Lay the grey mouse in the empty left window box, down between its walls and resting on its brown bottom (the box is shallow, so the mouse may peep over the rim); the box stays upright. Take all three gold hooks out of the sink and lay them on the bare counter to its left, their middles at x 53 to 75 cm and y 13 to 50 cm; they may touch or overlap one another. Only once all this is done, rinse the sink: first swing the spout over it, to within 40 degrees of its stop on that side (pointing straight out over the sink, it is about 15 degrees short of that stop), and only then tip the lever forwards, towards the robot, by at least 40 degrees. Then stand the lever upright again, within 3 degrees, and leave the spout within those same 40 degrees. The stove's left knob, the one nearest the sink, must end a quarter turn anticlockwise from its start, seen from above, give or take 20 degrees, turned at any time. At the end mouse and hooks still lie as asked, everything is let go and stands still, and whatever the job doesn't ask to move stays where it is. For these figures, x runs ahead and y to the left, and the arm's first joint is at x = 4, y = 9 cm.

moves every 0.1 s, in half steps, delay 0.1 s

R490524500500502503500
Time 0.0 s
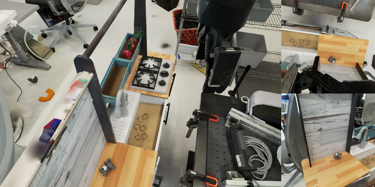C551 R532568313503600498493498400089e650499302

R479546499502504506500
R466572500502506509500
R460588499503510510500
R457594499503510510500
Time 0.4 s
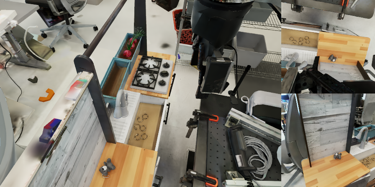C551 R529574313501600498492498400089e648498302

R470570499504508507500
R469568500504508507500
R466570502503510510500
R460580502505512512500
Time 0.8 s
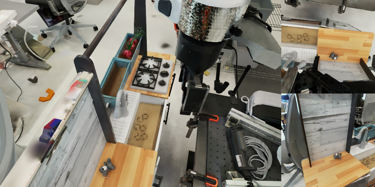C551 R524586312497600499488498401089e644498302

R468568503505510509500
R467572504505508509500
R464574507506508511500
R461582509507510512500
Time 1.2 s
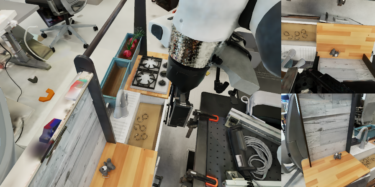C551 R520597311492600499485498401089e640498303

R469568510508508509500
R466572510506510508500
R464574509508510509500
R458582512506510511500
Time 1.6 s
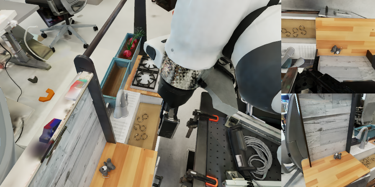C551 R515608311488599501481499402089e633498304

R466568510506508508500
R464572509505508509500
R461574509506508511500
R458582509506510511500
